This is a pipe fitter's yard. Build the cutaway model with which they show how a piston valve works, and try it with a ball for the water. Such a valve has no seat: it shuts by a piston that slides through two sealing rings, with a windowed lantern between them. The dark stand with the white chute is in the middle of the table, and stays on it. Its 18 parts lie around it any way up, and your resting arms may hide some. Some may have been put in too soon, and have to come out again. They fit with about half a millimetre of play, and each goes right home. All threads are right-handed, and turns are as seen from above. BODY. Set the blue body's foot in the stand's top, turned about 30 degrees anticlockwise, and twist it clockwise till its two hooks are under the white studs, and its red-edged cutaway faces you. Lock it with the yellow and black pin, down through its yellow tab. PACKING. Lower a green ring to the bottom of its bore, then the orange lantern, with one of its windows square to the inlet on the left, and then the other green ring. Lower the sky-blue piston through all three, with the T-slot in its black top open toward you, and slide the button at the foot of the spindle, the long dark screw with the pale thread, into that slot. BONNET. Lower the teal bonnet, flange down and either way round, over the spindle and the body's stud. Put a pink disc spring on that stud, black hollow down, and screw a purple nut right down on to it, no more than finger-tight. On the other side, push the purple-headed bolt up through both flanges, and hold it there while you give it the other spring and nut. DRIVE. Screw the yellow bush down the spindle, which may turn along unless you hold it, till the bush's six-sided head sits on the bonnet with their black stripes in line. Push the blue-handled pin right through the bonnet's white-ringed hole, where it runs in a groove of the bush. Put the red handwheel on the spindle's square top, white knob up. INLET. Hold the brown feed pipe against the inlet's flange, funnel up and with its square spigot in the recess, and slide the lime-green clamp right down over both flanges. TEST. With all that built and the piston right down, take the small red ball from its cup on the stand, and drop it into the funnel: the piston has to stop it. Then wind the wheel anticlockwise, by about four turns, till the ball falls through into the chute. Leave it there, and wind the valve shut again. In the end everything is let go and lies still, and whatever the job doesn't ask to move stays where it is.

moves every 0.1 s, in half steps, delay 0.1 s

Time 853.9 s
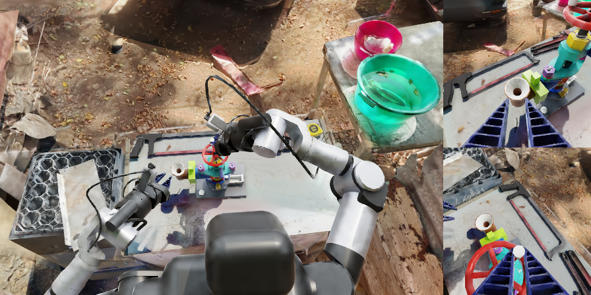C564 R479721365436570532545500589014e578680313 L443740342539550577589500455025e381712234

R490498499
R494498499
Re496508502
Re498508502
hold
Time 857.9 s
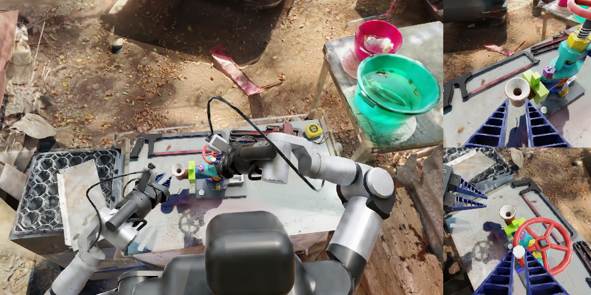C564 R485717345436570532545500590014e586683309 L443740342539550577589500455025e381712234

R550498524
R541498540
R530498549
R513498555
R503498558
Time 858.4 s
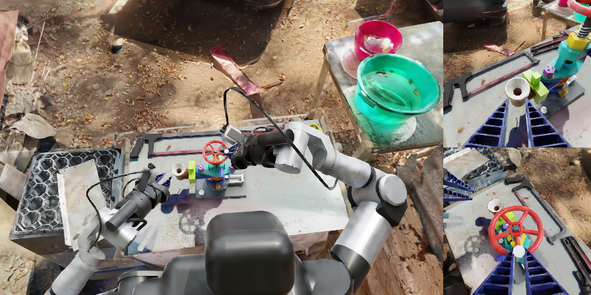C564 R493716355436570532544500590014e590683307 L443740342539550577589500455025e381712234

R483498553
R474498548
R461498535
R458498524e450508524
R471498511e465510515
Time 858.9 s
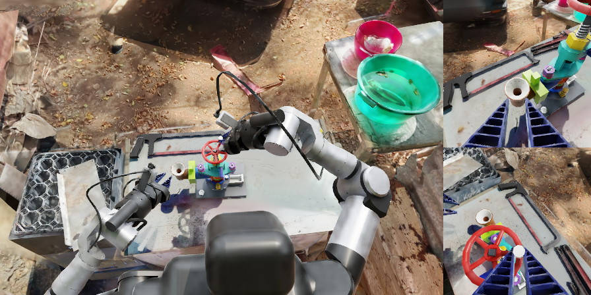C564 R485716365436570532545500590014e581684311 L443740342539550577589500455025e381712234

R478498502
R476498498
R474498496
R480498496
R486498497
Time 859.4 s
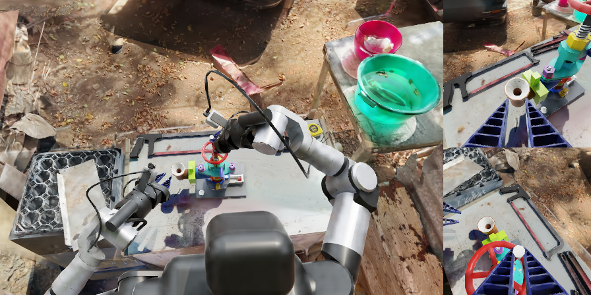C564 R479716365436570532545500589014e575684314 L443740342539550577589500455025e381712234

R488498497
R490498495
R491498493
R491498491
R491498491
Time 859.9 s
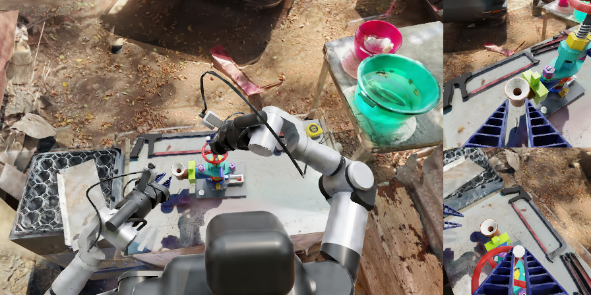C564 R476716364436570532545500589014e573684314 L443740342539550577589500455025e381712234

R494498495
hold
hold
hold
R509500507
R519500514
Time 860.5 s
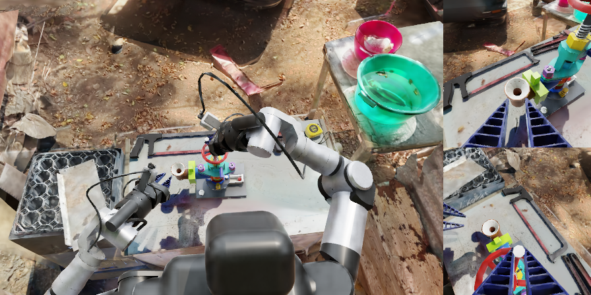C564 R476716363436571531544500590014e574684314 L443740342539550577589500455025e381712234

R539502517
R553502515
R556502499
R554502485
R545502470
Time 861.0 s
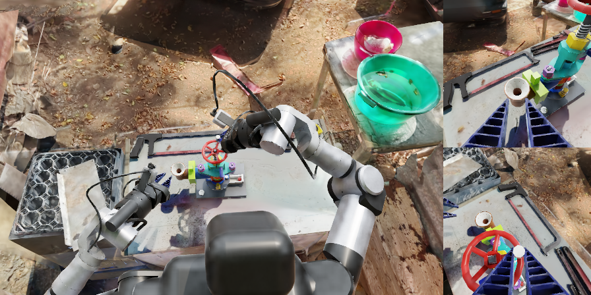C564 R488716364437571532545500589014e582685311 L443740342539550577589500455025e381712234

R538502459
R522502450
R511502447e525512484
R493502445e511514493
R482504448
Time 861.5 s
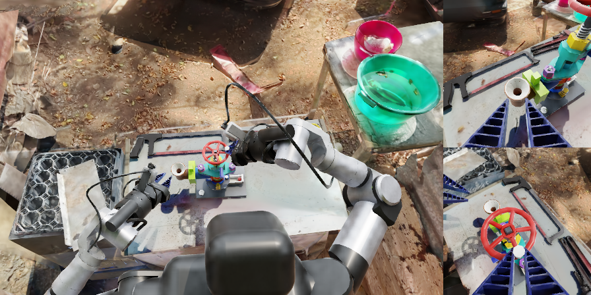C564 R492716352437571532545500589014e589686307 L443740342539550577589500455025e381712234

R466504455
R457504464
R450504478
R447504491
R449504510
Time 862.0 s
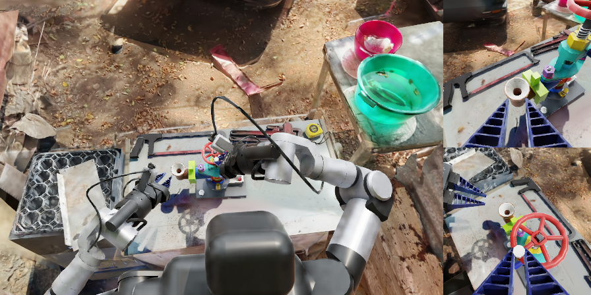C564 R481717345436570532545500589014e583687310 L443740342539550577589500455025e381712234

R452502524
R462502539
R472504548
R487502555
R499502556e477510506
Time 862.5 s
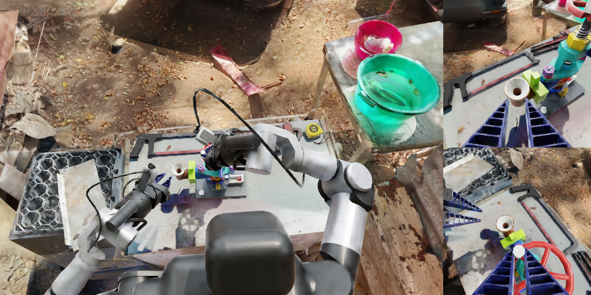C564 R472718354437571532544500590014e573687314 L443740342539550577589500455025e381712234

R515502554e492512501
R530502549
R543502538
R550502530
R555502513
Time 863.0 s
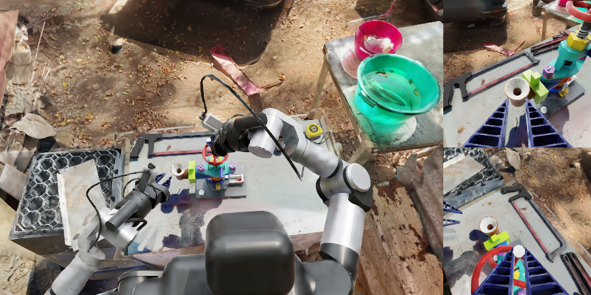C564 R480718365437571531544500590014e575688313 L443740342539550577589500455025e381712234

R556502501
R552502482
R547502470
R534502457
R524502450
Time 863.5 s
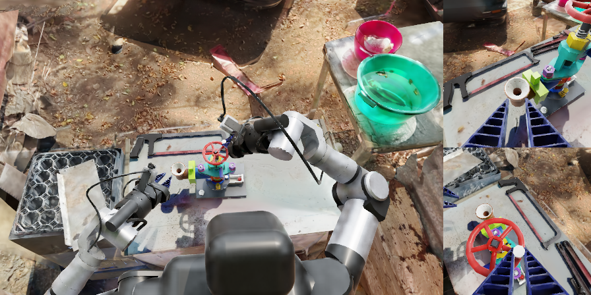C564 R492719360437571532545500589014e585690309 L443740342539550577589500455025e381712234

R507502444e519516486
R493504443e509518491
R476502448
R468502457
R454504470
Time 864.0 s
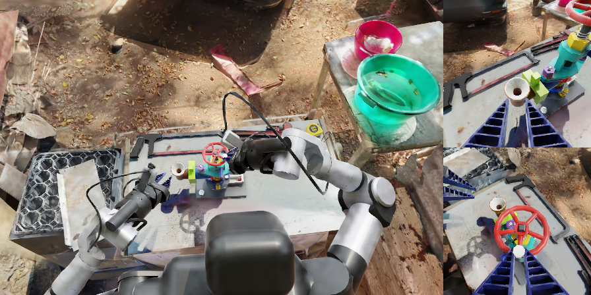C564 R489719347437570532545500589014e587692307 L443740342539550577589500455025e381712234

R448504479
R446504495
R447504507
R456504526
R463502537
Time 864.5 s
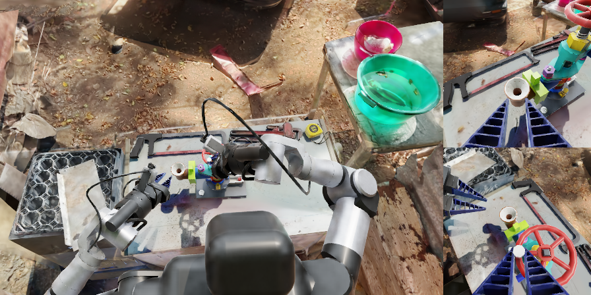C564 R476720347436570532544500590014e577692312 L443740342539550577589500455025e381712234

R476502550
R485502555
R502502550e482508504
R510502541e492510501
R515502535
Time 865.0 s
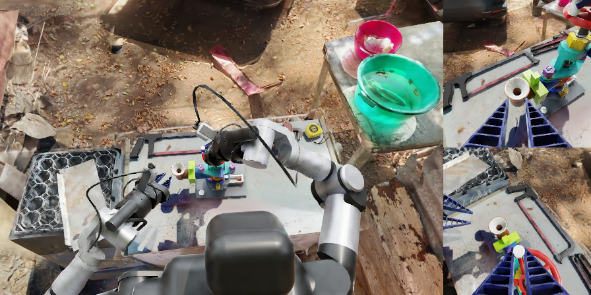C564 R473720359437571532544499590014e570692314 L443740342539550577589500455025e381712234

R508502519
R511500513
R513500511
R517500514
R513500511
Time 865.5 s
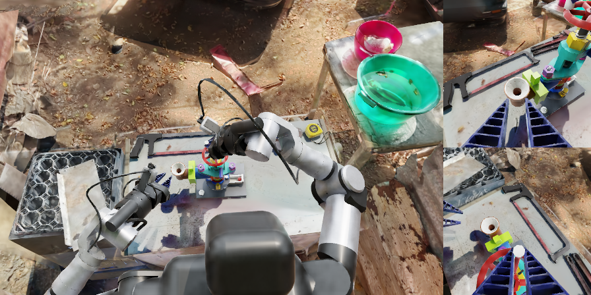C564 R476721363437571532544500590014e571692314 L443740342539550577589500455025e381712234

R511500509
R511500509
R511500509
R511500509
R507500507
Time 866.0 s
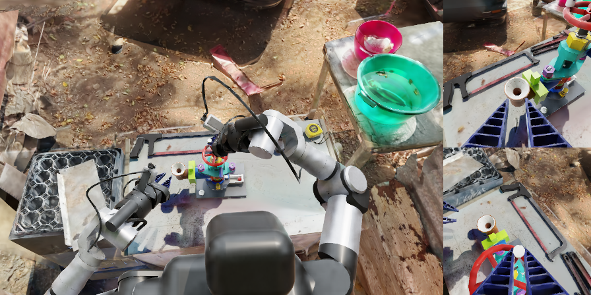C564 R478721364437571531544500590014e572692314 L443740342539550577589500455025e381712234

R504500504
hold
hold
R526500504
R548502506
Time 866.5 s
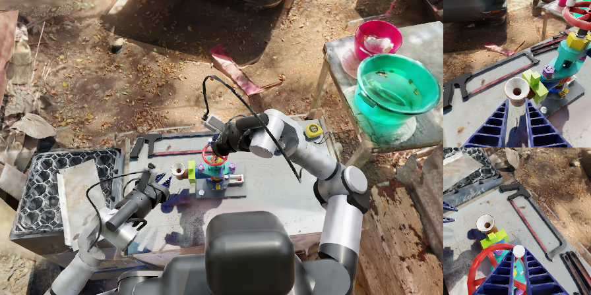C564 R480721365436571531544500590014e575693313 L443740342539550577589500455025e381712234

R555502495
R552502480
R543502466
R534502457
R519504447
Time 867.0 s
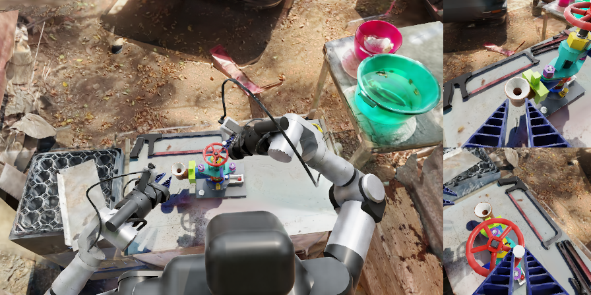C564 R492721360436570532545500589014e584694308 L443740342539550577589500455025e381712234

R507504444
R491504445
R478502448e492516501
R463504459e475516512
R453504466
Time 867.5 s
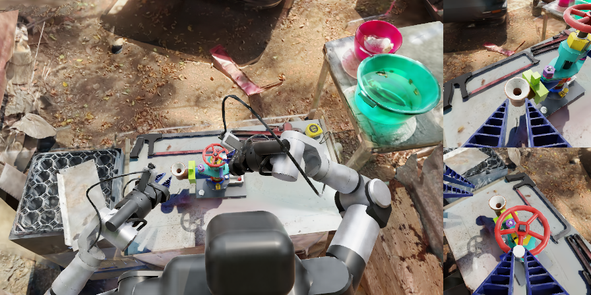C564 R488722347436570532545500589014e586696307 L443740342539550577589500455025e381712234

R449504483
R446504495
R451504514
R454504526
R464504541
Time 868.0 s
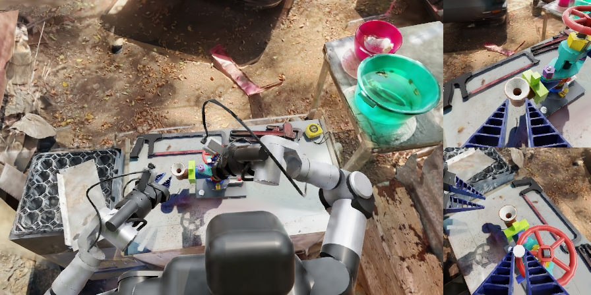C564 R475722348436570532545500589014e576696312 L443740342539550577589500455025e381712234

R474502548
R491502553
R503502554
R520502552
R530502547e504506498
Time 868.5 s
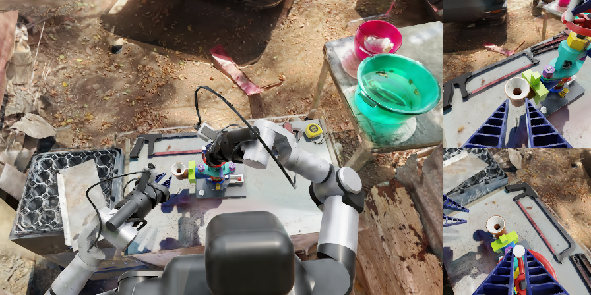C564 R474723360436571531544500590014e571695313 L443740342539550577589500455025e381712234

R545502536e517510493
R550502522
R556502507
R557504495
R550504476
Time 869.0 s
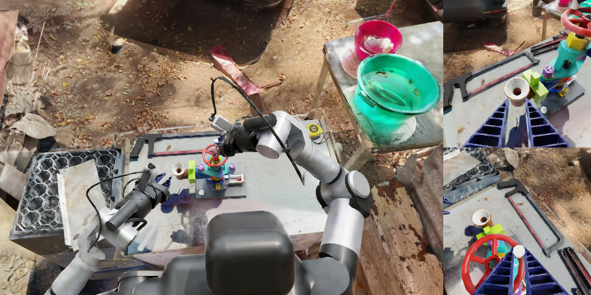C564 R486723365436570532545500589014e577697311 L443740342539550577589500455025e381712234

R545502466
R530502454
R519502447
R503504444
R491504445
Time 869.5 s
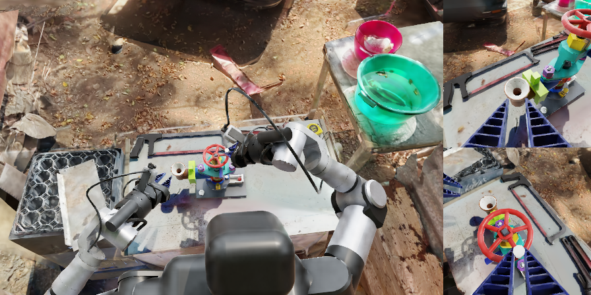C564 R493724354436570532545500589014e585699306 L443740342539550577589500455025e381712234

R474502452e488516503
R463504459e473516510
R452504470
R447504481
R446504499
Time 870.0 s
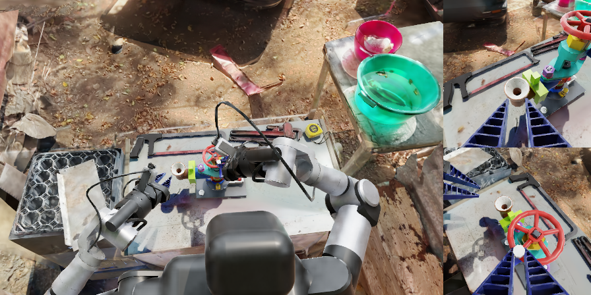C564 R483724345436570532545500589014e581701308 L443740342539550577589500455025e381712234

R449504514
R457502530
R462502539
R478504550
R489502555
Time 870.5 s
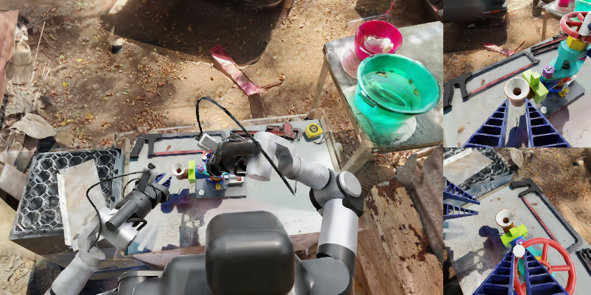C564 R473725353436570532544500590014e571700312 L443740342539550577589500455025e381712234

R507502555
R518502548
R515502531
R518500520e502506498
R523500516
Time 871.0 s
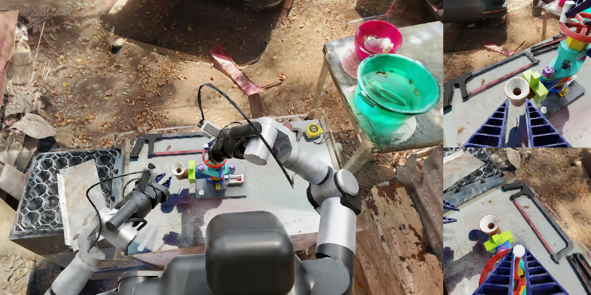C564 R475725362437571532544500590014e570699313 L443740342539550577589500455025e381712234

R523502516
R521502512
R515500509
R513500507
R512500503
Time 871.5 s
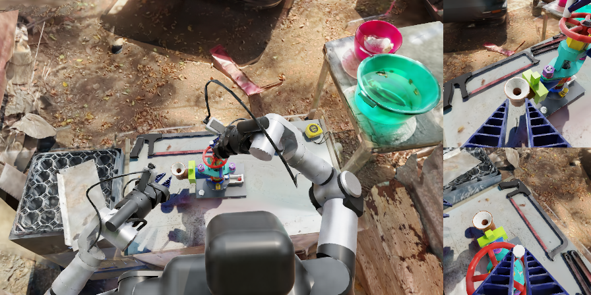C564 R480726365437571532544500590014e572700312 L443740342539550577589500455025e381712234

R512500503
R512500501
R512500501
R508500501
hold
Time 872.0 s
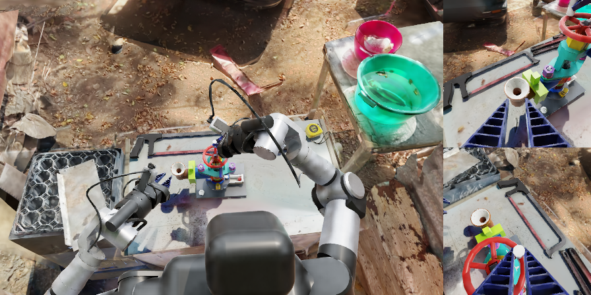C564 R482726366437571532545500589014e573700311 L443740342539550577589500455025e381712234

hold
hold
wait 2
R500500500500500500516
R500500500500500500516
R500500500500500500511
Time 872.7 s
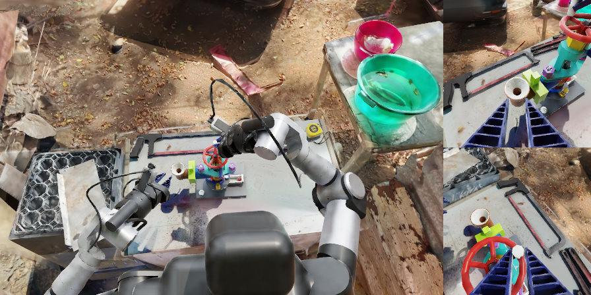C564 R482726366437571532545500589028e574700311 L443740342539550577589500455025e381712234

hold
hold
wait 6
R515482493
R527464486
R542442480
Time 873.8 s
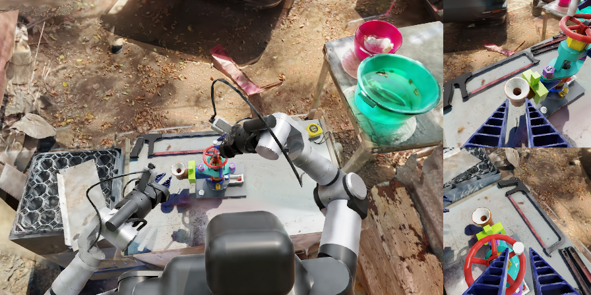C564 R485723364437571531545500589029e576698311 L443740342539550577589500455025e381712234

R550428474
R546434480
R536448483
R517472489
R504488498
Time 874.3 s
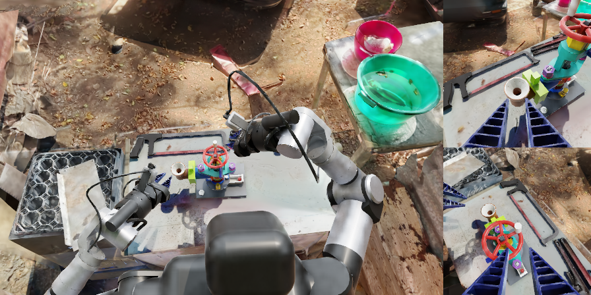C564 R495709359436570532545500589029e582693310 L443740342539550577589500455025e381712234

hold
hold
hold
hold
hold
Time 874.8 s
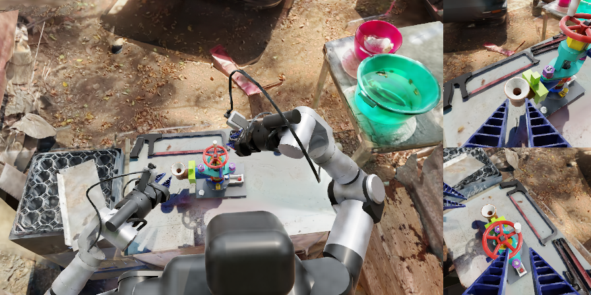C564 R495709359437570532545500589029e583692310 L443740342539550577589500455025e381712234

hold
hold
hold
hold
hold
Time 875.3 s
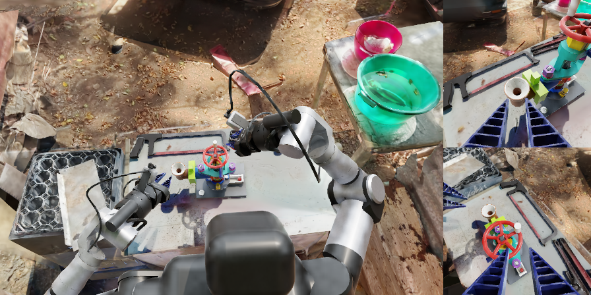C564 R495709359437570532545500589029e583692310 L443740342539550577589500455025e381712234

hold
hold
hold
hold
hold
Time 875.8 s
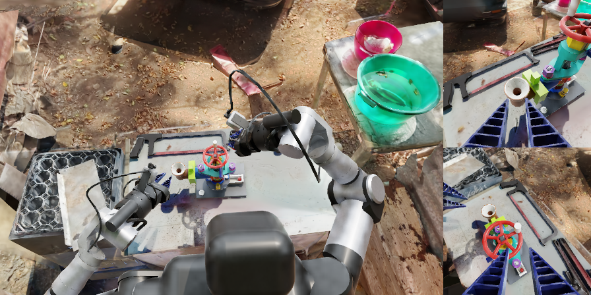C564 R495709359437570532545500589029e583692310 L443740342539550577589500455025e381712234

done
